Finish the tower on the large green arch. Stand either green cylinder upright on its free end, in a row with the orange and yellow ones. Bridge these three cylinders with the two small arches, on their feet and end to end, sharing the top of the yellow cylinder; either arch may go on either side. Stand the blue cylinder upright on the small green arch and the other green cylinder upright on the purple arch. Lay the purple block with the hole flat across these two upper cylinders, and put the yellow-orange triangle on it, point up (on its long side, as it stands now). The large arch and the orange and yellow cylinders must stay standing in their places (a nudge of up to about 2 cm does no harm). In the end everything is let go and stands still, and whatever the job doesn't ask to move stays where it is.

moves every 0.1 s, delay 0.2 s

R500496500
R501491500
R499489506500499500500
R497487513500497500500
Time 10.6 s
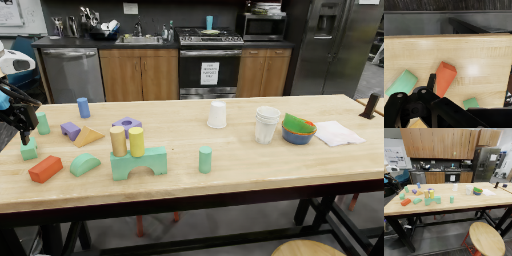C530 R394585370489599505401490487087e383480255

R492490523499494499500
R488495532498491499500
R486501540497489499500
R485505545497487499500
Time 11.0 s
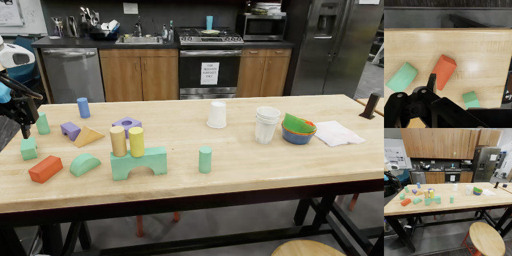C530 R393582374490599507402491484087e383480257

R485508549497486498500
R484508551498485498500
R484508553498484498500
R484508554499483498500
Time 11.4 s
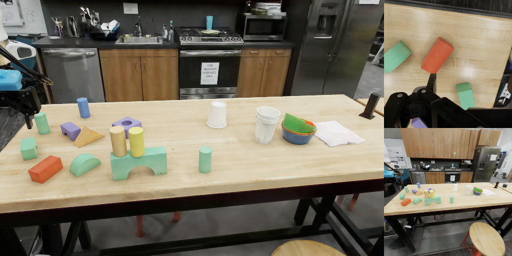C530 R389583384491600504404493473087e384478269

R485507554499483498500
R485507553499483498500
R485507553499483498500
R485506552499482498500
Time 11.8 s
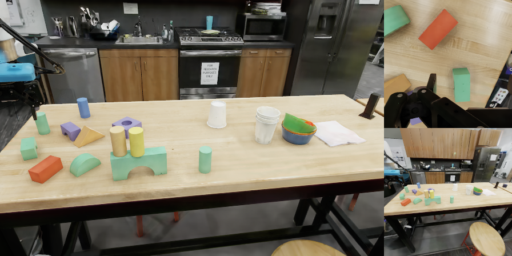C530 R384585398493600501409494458087e383478284

R485506551499482498500
R485505550498482498500
R486505550498482497500
R486504550498483497500
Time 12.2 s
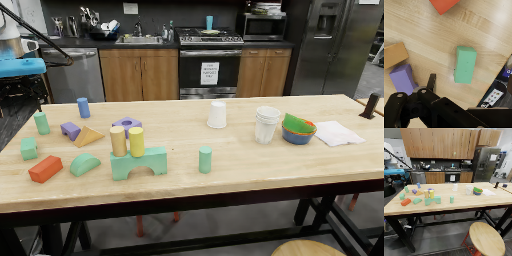C530 R380587412495600501418496444087e382481298

R487505549498484496500
R487505549498484496500
R488504545499486497500
R489504543499487497500
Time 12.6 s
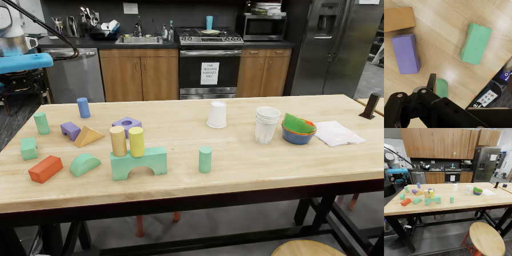C530 R375589425496600501427498431087e380486310

R491503538499489497500
R492502534498491498500
R493502529498492498500
R495502526499493498500
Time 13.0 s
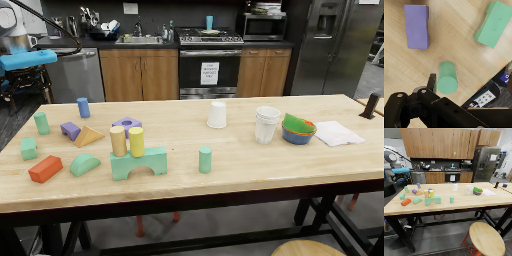C530 R371591436498600501436500423087e378491320

R497501519499495498500
R497501515499496498500
R498501513498497498500
R498500511499497498500
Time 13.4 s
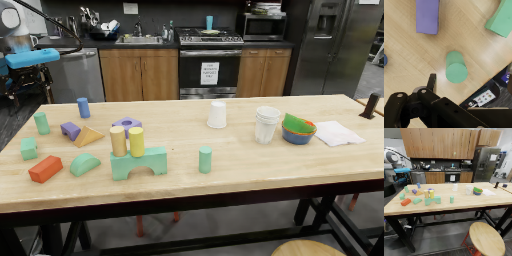C530 R369592443499600501439500420087e377496326

R498501510499497499500
R498502510
R499502508
R499503506
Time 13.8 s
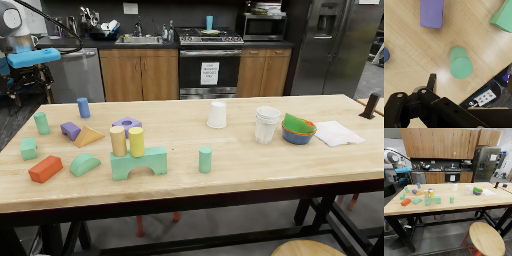C530 R368592446499600501440500420087e377498328

R499504505
R500503503
R500501503
R500499502
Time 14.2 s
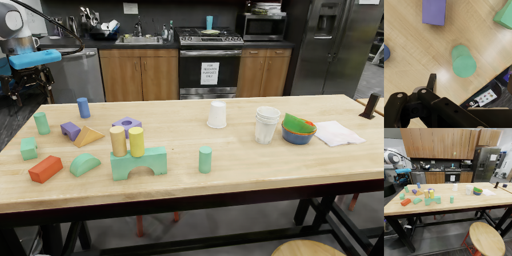C530 R368594447499600501441500419087e377499330

R500498502
R500498502
R500498501
hold
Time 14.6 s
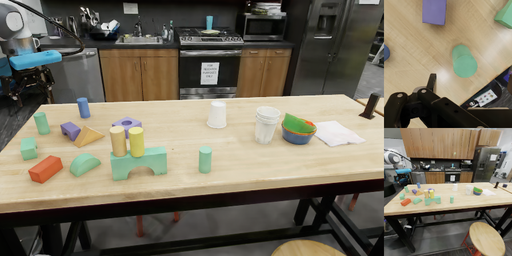C530 R368594447499600501441500419087e376500330

hold
hold
hold
hold
